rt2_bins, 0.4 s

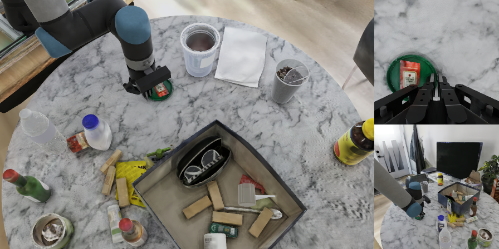R 455 55 26, -1 0 -100, -26 -97 0, 4. Camera 887 -253 819, -30 34 -89, 75 66 0

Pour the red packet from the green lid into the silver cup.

0 128 128 135 128 128 128 254
